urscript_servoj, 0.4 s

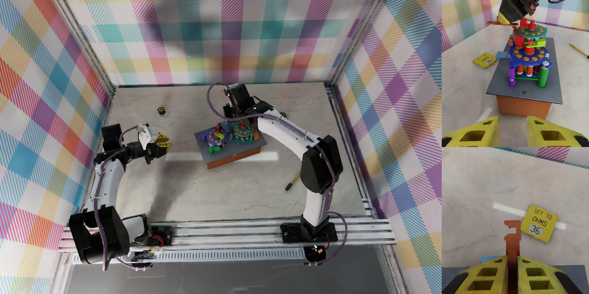R joints 36 108 93 -30 12 13, 445 -31 192, 68 22 -70, 31 -95 0, 5. L joints 12 67 44 -25 67 46, 288 209 212, 44 -84 -31, -88 -47 1, 20. Camera -162 21 959, 49 -1 -87, -2 -100 -1
servoj([0.6235, 1.8890, 1.6270, -0.5321, 0.2115, 0.2204]) # right
rq_move(241) # right
servoj([0.2093, 1.1689, 0.7651, -0.4376, 1.1615, 0.8029]) # left
rq_move(205) # left

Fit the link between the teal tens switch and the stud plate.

servoj([0.6234, 1.8859, 1.6088, -0.5225, 0.2105, 0.2232]) # right
rq_move(255) # right
rq_move(206) # left
